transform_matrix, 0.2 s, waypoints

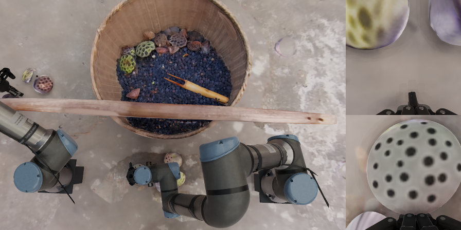R 22 87 34, 0 0 -100, 99 14 0, 0. L 456 909 31, -7 -17 -98, -57 -80 18, 0. Camera 61 -68 1307, 23 4 -97, 4 -100 -3
right matrix: -0.142 0.990 0.000 0.022 0.990 0.142 0.001 0.087 0.001 0.000 -1.000 0.034; gripper: 0.000
left matrix: 0.821 -0.566 -0.070 0.456 -0.569 -0.805 -0.168 0.909 0.038 0.178 -0.983 0.031; gripper: 0.000

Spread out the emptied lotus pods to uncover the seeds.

right matrix: -0.117 0.993 0.000 0.028 0.993 0.117 0.000 0.066 0.000 0.000 -1.000 0.033
left matrix: 0.821 -0.566 -0.072 0.470 -0.569 -0.803 -0.179 0.898 0.043 0.188 -0.981 0.033
